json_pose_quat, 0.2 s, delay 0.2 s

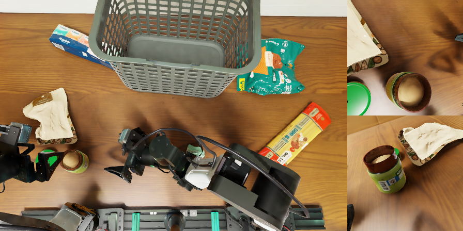R 193 172 78, 19 93 -31, 94 -27 -22, 107. L 181 345 150, 49 -43 -76, -29 -90 33, 107. Camera 61 29 788, 33 -4 -94, -2 -100 3
{"right": {"position": [0.193, 0.172, 0.078], "rotation": [0.420, -0.683, -0.436, -0.408], "gripper": 0.107}, "left": {"position": [0.181, 0.345, 0.150], "rotation": [0.203, 0.933, -0.093, 0.280], "gripper": 0.107}}

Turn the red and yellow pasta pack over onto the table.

{"right": {"position": [0.198, 0.131, 0.089], "rotation": [0.385, -0.747, -0.366, -0.400], "gripper": 0.108}, "left": {"position": [0.188, 0.287, 0.150], "rotation": [0.249, 0.931, -0.036, 0.263], "gripper": 0.108}}
